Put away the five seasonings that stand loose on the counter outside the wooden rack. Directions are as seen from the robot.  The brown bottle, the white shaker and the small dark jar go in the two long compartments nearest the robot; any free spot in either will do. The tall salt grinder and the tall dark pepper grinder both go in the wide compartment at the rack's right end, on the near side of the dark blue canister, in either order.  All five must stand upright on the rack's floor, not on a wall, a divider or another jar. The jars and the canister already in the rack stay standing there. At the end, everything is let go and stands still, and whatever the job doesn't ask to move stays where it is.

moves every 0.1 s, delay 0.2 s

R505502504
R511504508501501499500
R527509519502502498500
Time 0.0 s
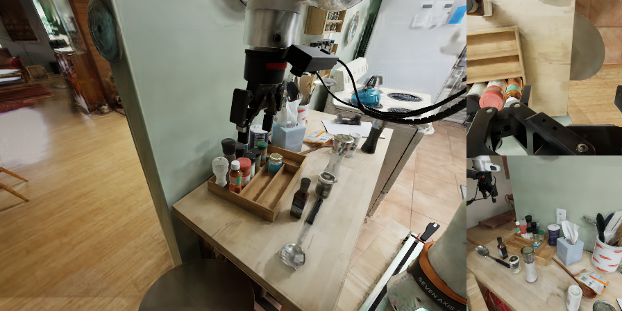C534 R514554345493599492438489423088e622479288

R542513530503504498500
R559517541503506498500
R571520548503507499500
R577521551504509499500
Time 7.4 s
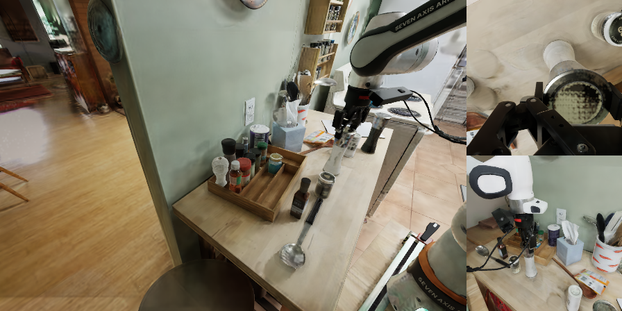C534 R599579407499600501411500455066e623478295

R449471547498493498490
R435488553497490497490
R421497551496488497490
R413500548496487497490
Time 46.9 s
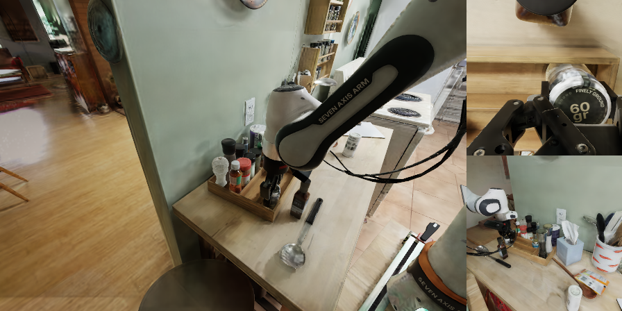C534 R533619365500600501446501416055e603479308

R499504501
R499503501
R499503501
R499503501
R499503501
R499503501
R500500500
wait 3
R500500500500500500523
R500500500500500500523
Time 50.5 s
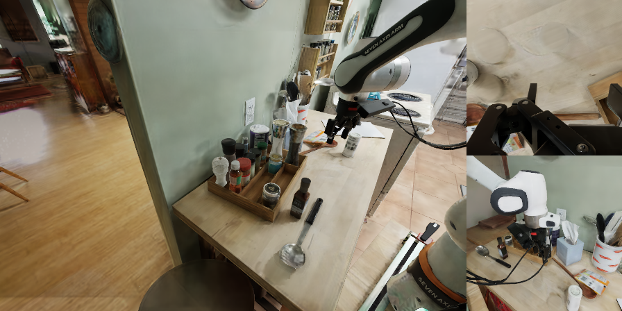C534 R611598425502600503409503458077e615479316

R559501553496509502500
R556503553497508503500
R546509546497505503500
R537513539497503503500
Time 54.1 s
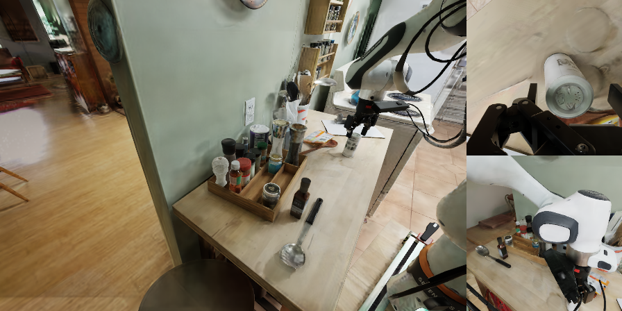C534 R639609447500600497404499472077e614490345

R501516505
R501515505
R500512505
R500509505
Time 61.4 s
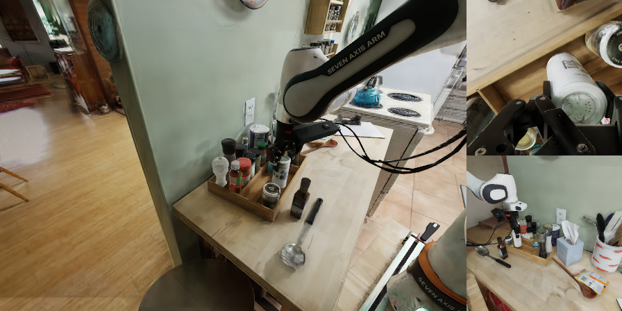C534 R543602382500600500412500453051e609478303

R501508500
R501508500
R500509501
R500509501
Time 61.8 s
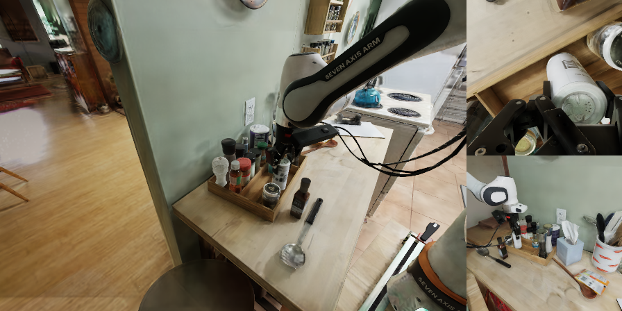C534 R543605382500600500412500453051e608478304

R501510501
R501511500
R501511500
R501510500
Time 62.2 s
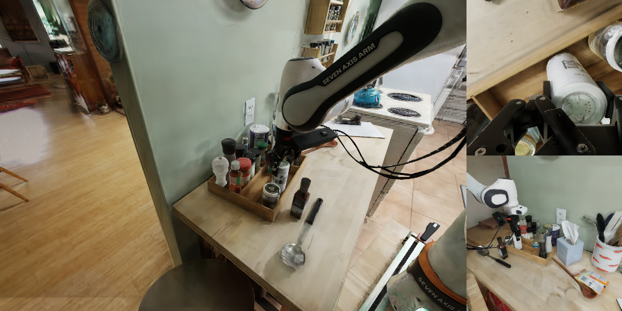C534 R543607382500600500412500453051e607478306

R501510500
R501508501
R501509501
R501509501
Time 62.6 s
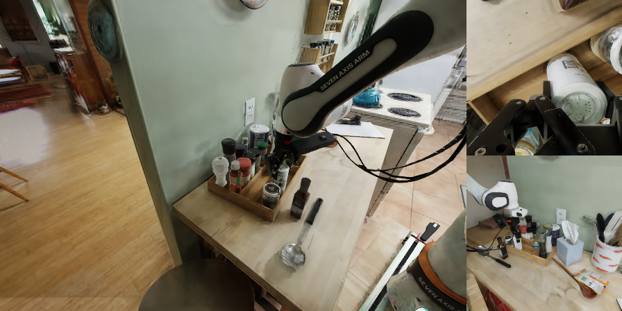C534 R543610382499600500412499453051e606478307

R501508501
R501506500
R501503501
R501502500
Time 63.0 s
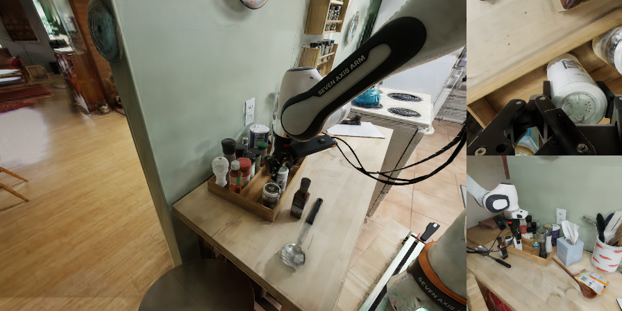C534 R543613382499600500412499453051e605479309

R501502500
R501502500
R501502500
R501502500
R500500500
hold
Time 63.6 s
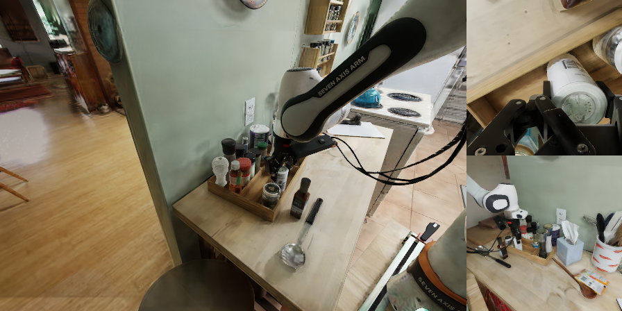C534 R543612382500600500412500453051e605479309

hold
hold
R500500500500500500522
R500500500500500500522
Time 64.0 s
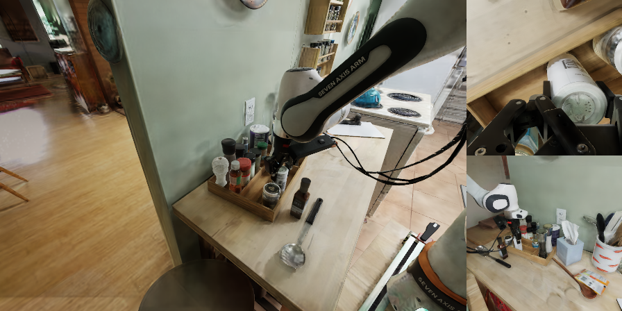C534 R542612382500600501412500452051e605479309

R500500500500500500522
R500499500500500500515
R501493501500500500506
R501487501
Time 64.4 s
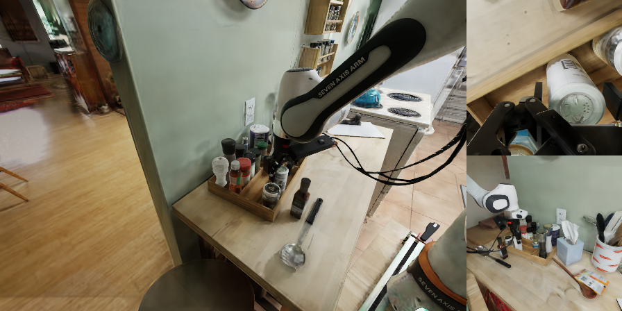C534 R542613382500600500412500452073e605479309

R502469499
R504452497499499500500
R511438484499494500500
R518430472499489500500
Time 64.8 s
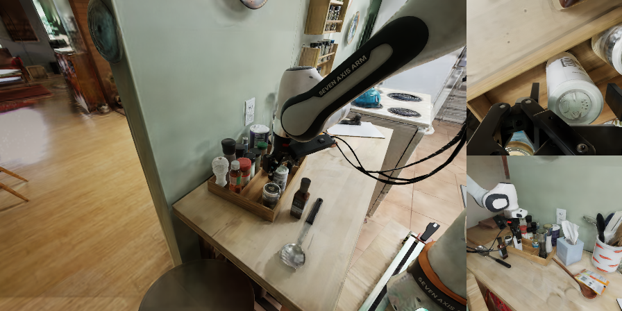C534 R542609382500600501412500452073e608478305

R527441455499479500500
R534455441498471501500
R535478437498472502500
R533495440498476502500
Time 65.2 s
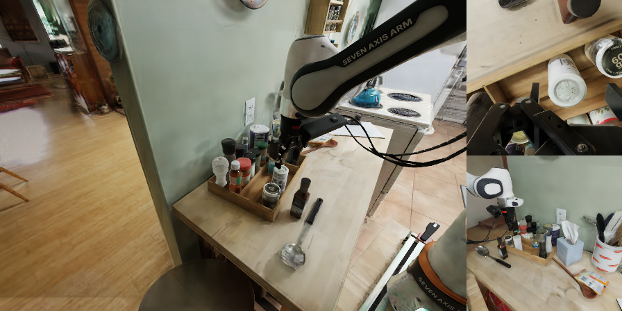C534 R547593375502600502420503440073e617479292

R524506455498484503500
R515510469497490503500
R507507481497494503500
R501503489497496504500
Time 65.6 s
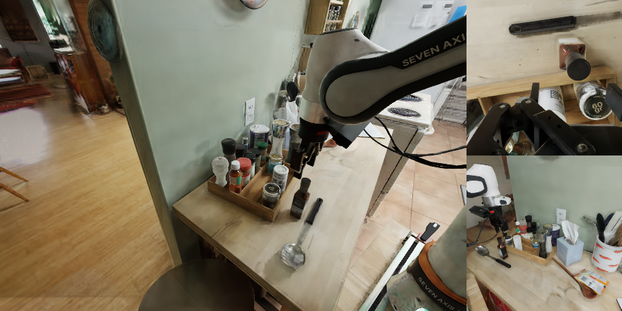C534 R556593363503600503432504427073e628481280

R497500493497496504500
R496498494497497504500
R495497494498497504500
R495497494498497504500
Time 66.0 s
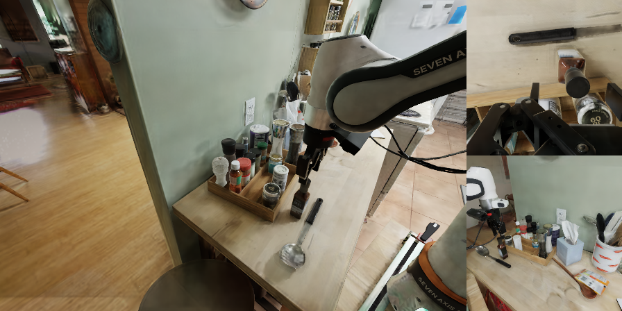C534 R557594361504600502433504426073e630482279

R496497495498498504500
R498498496499498503500
R500499498
hold
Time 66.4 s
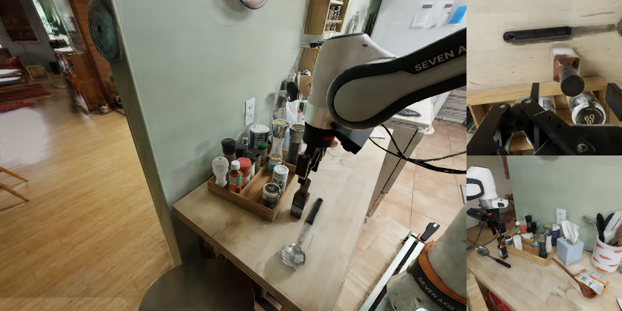C534 R556594360500600500435500424073e630482279

hold
hold
hold
hold
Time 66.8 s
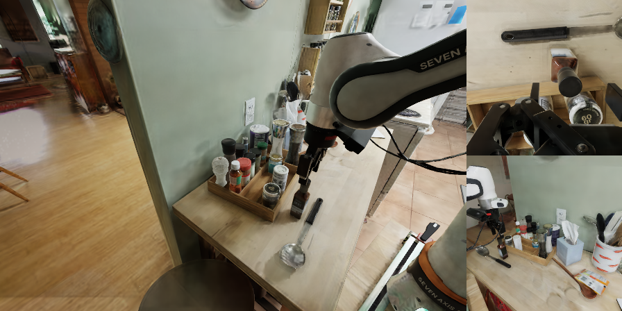C534 R556593360500600500435500424073e631483278

hold
R500503500500500499484
R500506500500500499484
R500509500500500499486
R500511500
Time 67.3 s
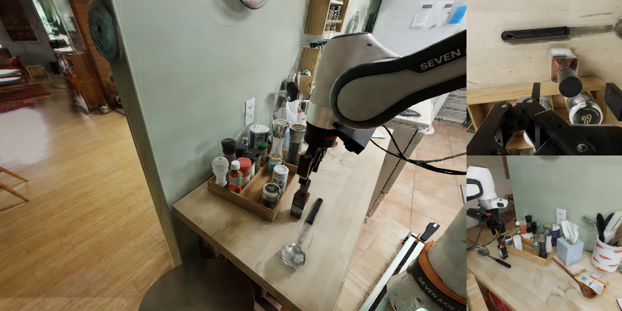C534 R556594360500600500435500424060e631483278

R499512500
R499510501
R498510501
R498510501
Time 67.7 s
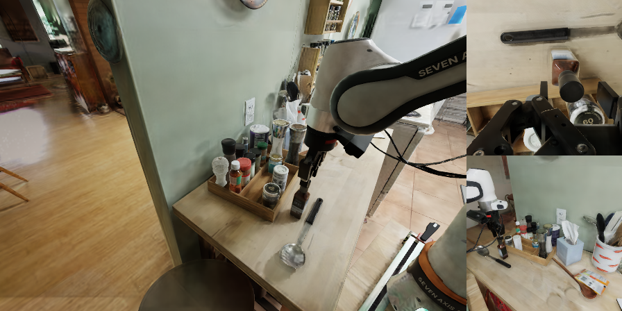C534 R556596359499600501435500424057e631482278

R498511501
R498512500
R498513500
R498513500
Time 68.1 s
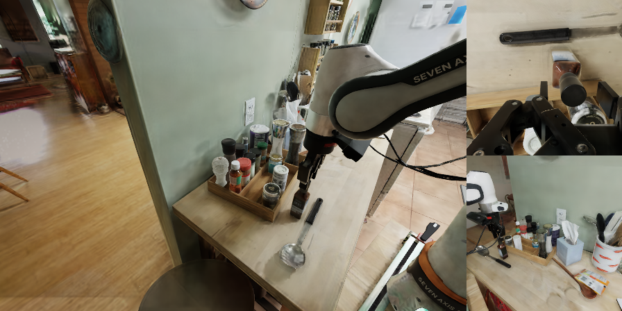C534 R556599360499600501435500424057e630482280

R498513500
R498513500
R498513500
R498513500
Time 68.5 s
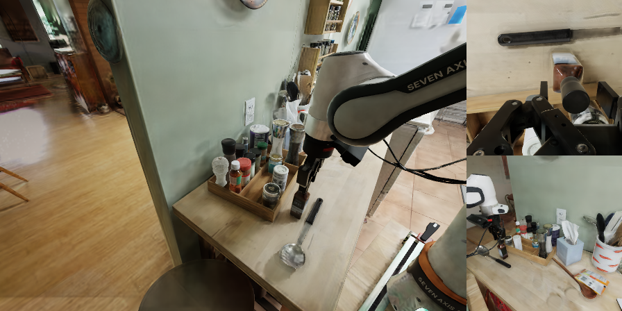C534 R556602360499600501435500424057e629481282

R498512500
R497509500
R497506500
R497504500
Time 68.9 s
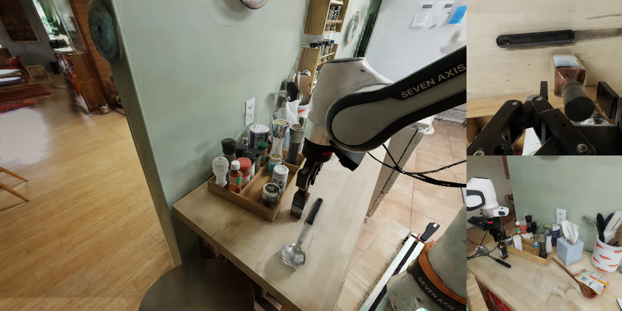C534 R557604360500600501435500424057e627481283

R497503500
R497503500
R498502500
R498501501
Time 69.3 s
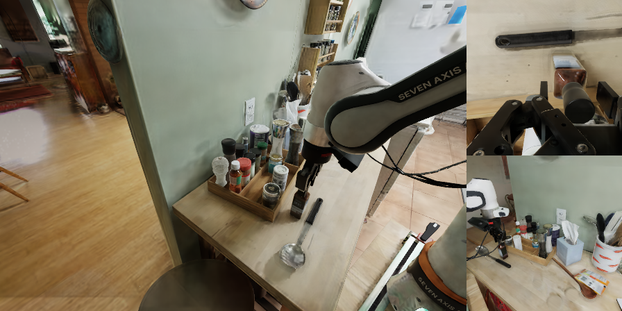C534 R556605359500600501435500424057e627480283

R499500502
R499499502
R499498502
R499498502
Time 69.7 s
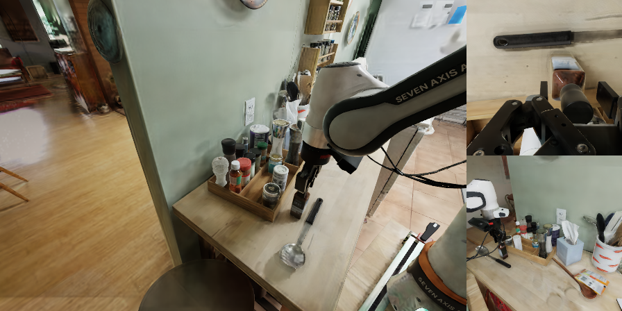C534 R556606359500600500436500423057e626480284

R500499502
hold
hold
hold
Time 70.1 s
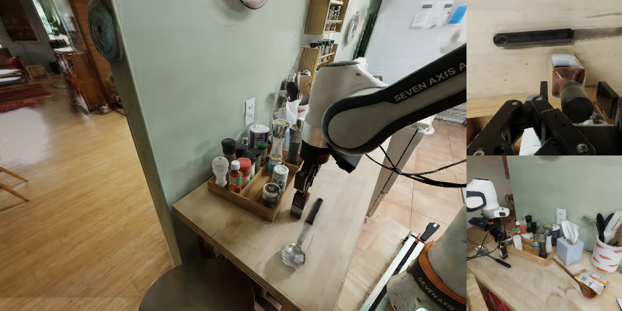C534 R556606360500600500435500424057e626480284

hold
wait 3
R501500499500500500460
R501500499500500500460
R501500499500500500460
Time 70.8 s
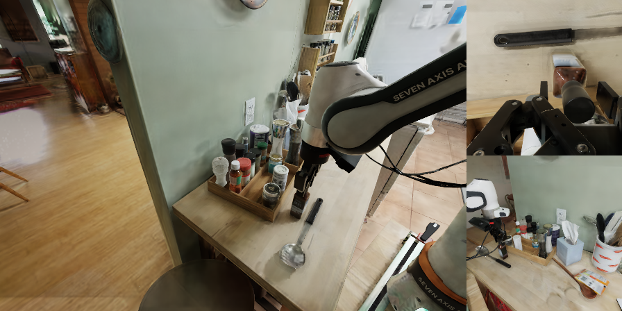C534 R556606360500600500435500424055e625480284

R501500499500500500460
R501494499500500500466
R501487499500500500474
R501469500500500500474
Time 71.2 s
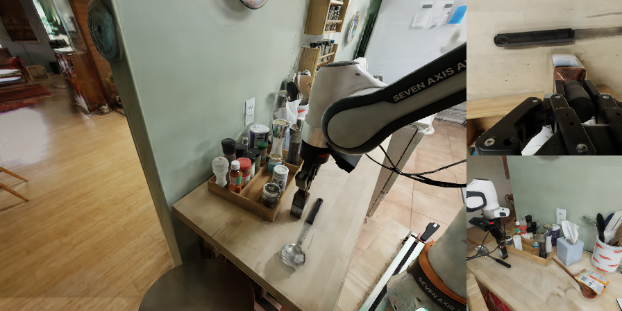C534 R556606360500600500435500424027e626480284

R500451501500500500474
R501429506
R503415510
R506416520
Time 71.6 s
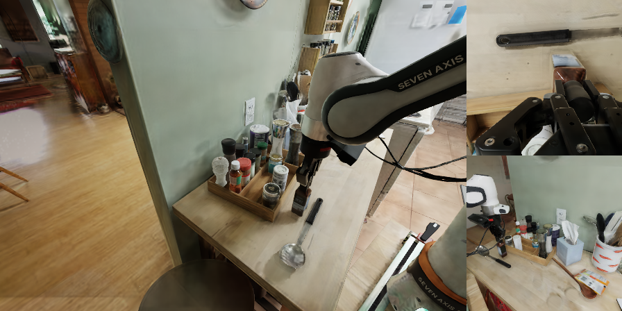C534 R555597360501600499435500424027e628481281

R510423529502498501490
R514445544501495500490
R516464555500493499490
R511483571499491498490
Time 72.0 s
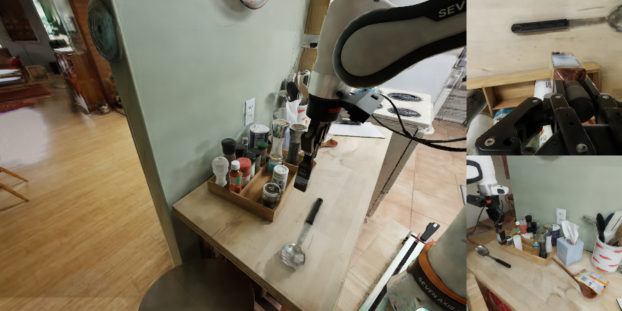C534 R557572368499600501435500424027e631483278

R505494583499489498490
R490503582499489497490
R477508578499490498490
R476524559500492498490
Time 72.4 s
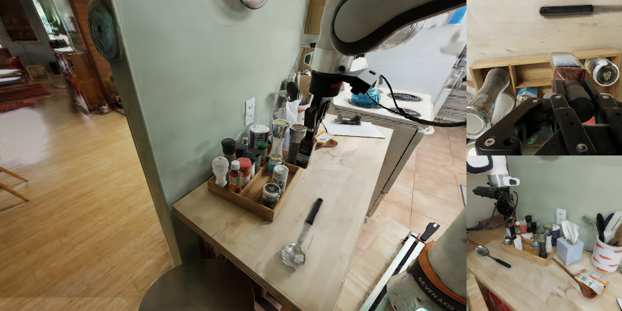C534 R559569385498600500439499421027e626480286

R479537543500493498490
R489541525501495499490
R496538512501496500490
R500528505502496500490
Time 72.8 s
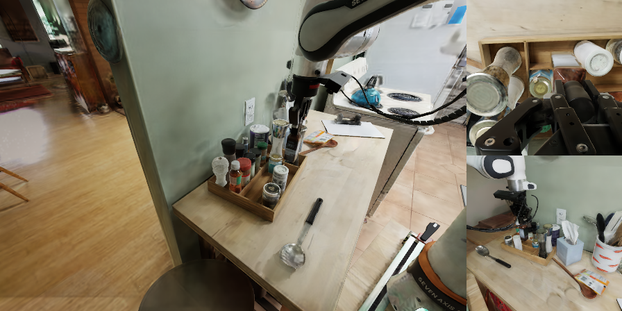C534 R552580398501600498443499418027e615478302

R502522501502496501490
R503517499503496501490
R503514499503496501490
R502509500503496501490
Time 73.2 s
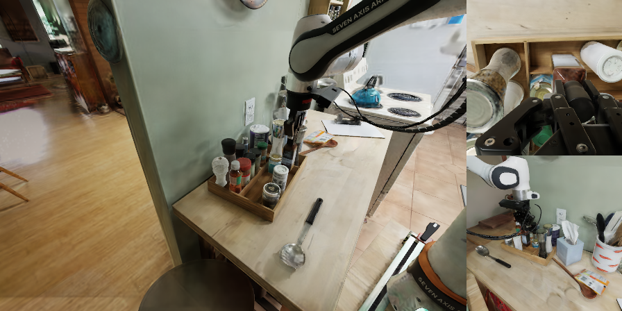C534 R552587398502600497443499418027e612478306

R502505501503496501490
R501502502503496501490
R501500502503496501490
R501500502503497501490
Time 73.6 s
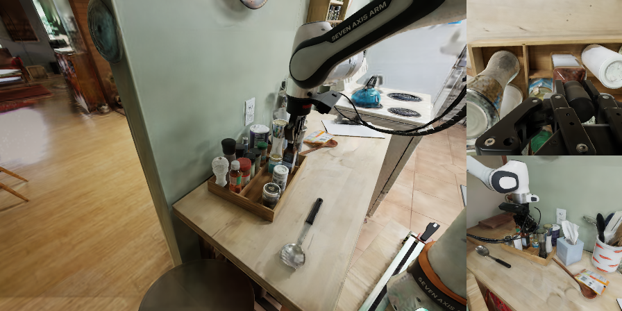C534 R553590398501600498443499418027e612478306

R501500502503497501490
R501500501502497501490
R502499500
R502498500
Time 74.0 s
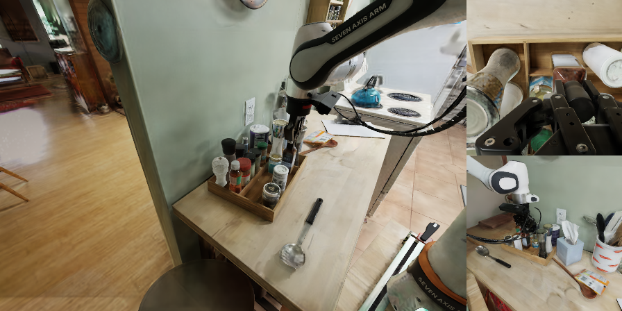C534 R553590399501600499445500416027e612478306

R502497499
R501497499
R500498499
hold
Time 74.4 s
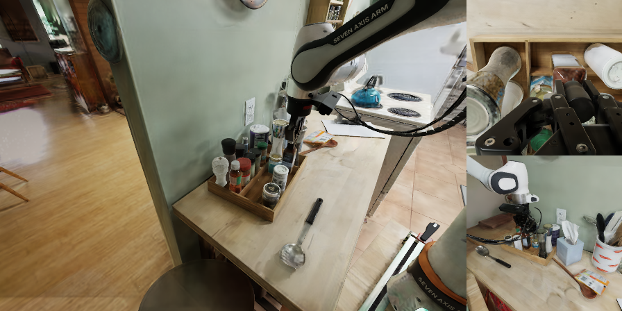C534 R553590399500600500446500416027e613478306

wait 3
R500504500
R500507500
R500509500
R499511501
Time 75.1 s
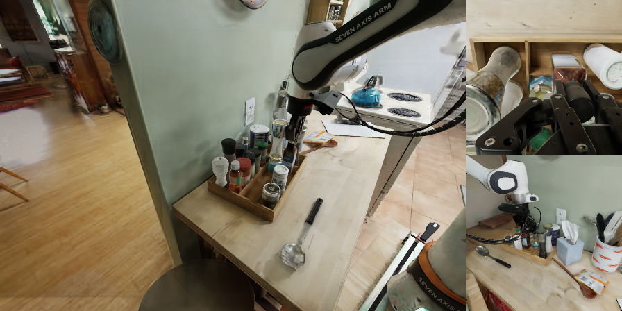C534 R553590398500600500446500416027e613478305

R499510502
R498511503
R498511503
R498513504
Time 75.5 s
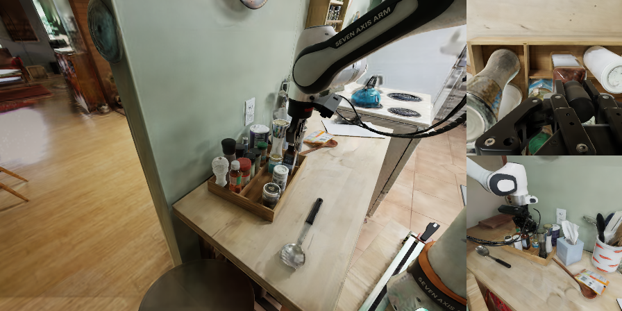C534 R554592397500600500446500416027e613478305

R498513503
R498514503
R498514503
R498514503
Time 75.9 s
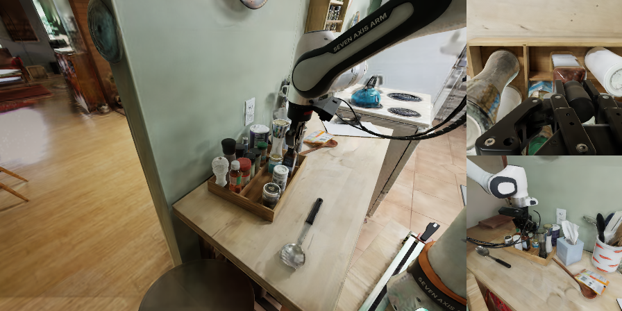C534 R554595397500600500446500416027e612478306

R497514504
R497514504
R497514503
R498514503
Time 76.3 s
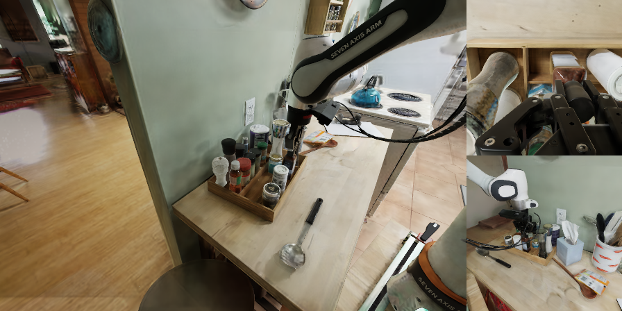C534 R554598398500600500446501416027e611478308

R498514503
R498513503
R497513503
R497514503
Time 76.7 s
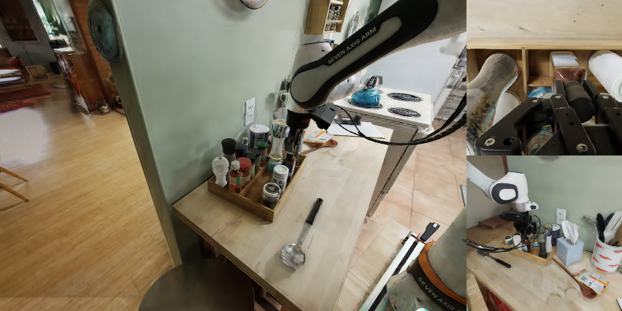C534 R554601398501600500446501416027e610478309

R497512503
R497510502
R497507502
R497505502
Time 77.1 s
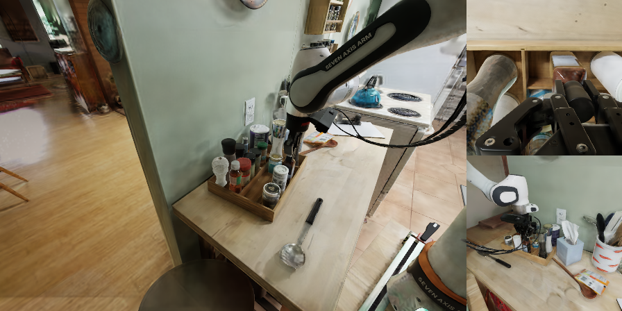C534 R554603398501600500446501416027e609478310

R500500500
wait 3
R500500500500500500523
R500500500500500500523
R499500500500500500523
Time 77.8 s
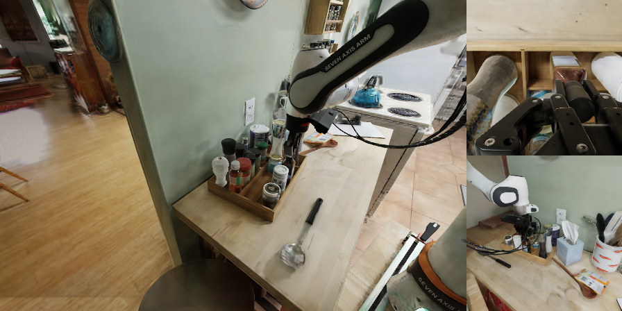C534 R554603398501600500446501416027e609478311

R499499500500500500515
R499494500500500500506
R499490500
R500475499
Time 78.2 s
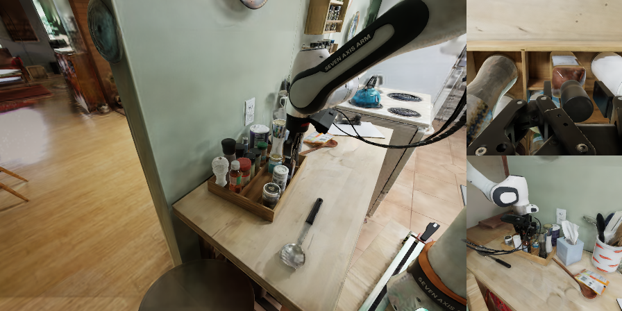C534 R554603398501600501446501416049e609478310

R502461498
R506446494
R511437491
R517441489
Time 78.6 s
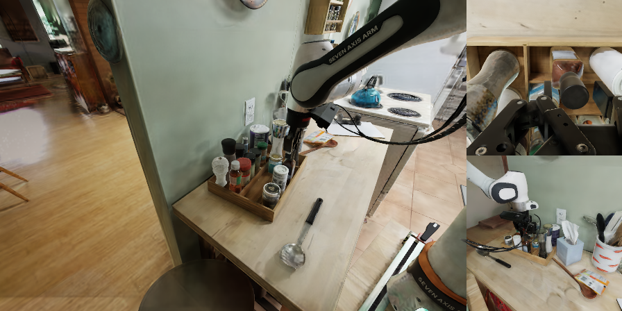C534 R553593398499600501446501416049e613478305

R521449487
R521466489
R519478491
R515490495498500497500
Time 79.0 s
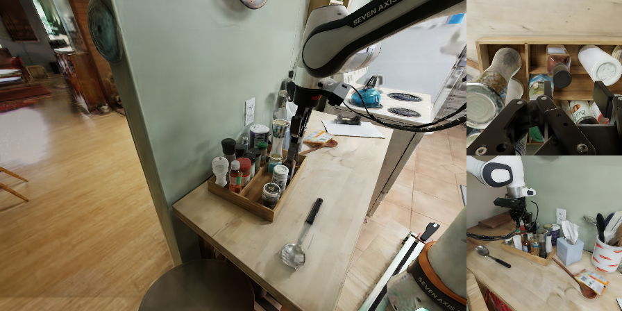C534 R556579395498600501446500416049e619478298

R511497497498500497500
R509501498498500497500
R508502499499500497500
R508502499499500497500
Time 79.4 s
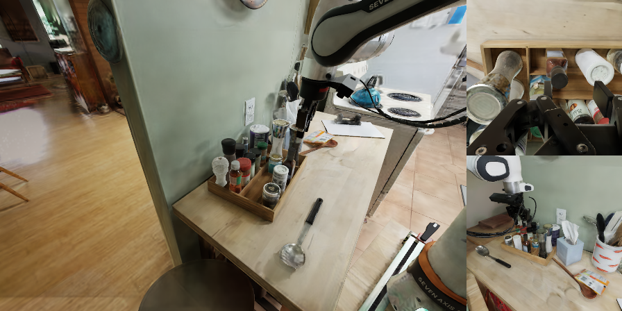C534 R558576394498600501446500416049e621478295

R508502499499500497500
R507501499
R504501500
hold
hold
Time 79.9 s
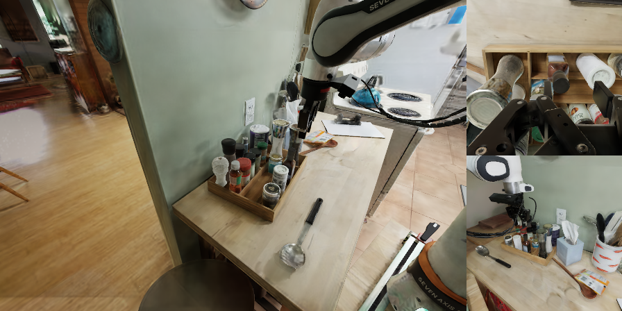C534 R560576394500600500446500416049e621478295

hold
hold
hold
hold
